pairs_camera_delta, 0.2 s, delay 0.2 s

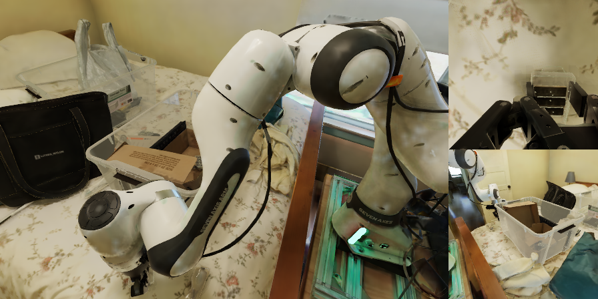R -209 333 627, -2 69 72, 22 71 -67, 41. Camera 716, 5 -78 -62

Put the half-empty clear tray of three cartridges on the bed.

position x=-12 y=+15 z=+2 rotation rx=-0.5 ry=-1.1 rz=+0.9 grip=-39
